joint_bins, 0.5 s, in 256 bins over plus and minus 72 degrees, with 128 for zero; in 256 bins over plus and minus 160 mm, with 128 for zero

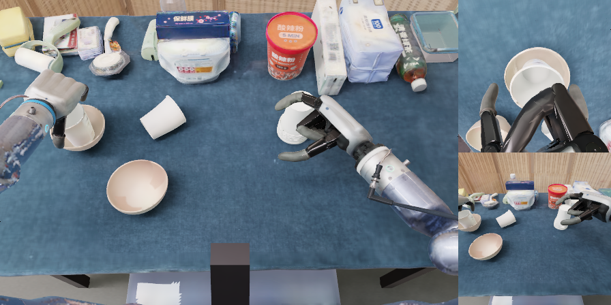R joints 27 -84 10 -104 -77 62 17, 343 -91 165, 0 100 0, 100 0 0, 88, tips -33 69 139, -34 150 136, -35 79 81, -47 80 67, -56 85 47. L joints -45 -71 -5 -103 27 62 67, 425 336 81, -2 -8 -100, 99 -17 0, 105, tips 30 61 138, 37 160 133, 33 87 75, 49 84 63, 61 85 46. Camera -1 0 701, 49 1 -87, 0 -100 -1

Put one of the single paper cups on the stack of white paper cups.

128 128 128 128 128 128 128 216 128 128 128 128 128 128 128 128 128 128 128 128 128 128 128 129 128 128 128 129 129 128 129 126 145 121 131 113 130 128 128 128 128 128 128 128 128 128
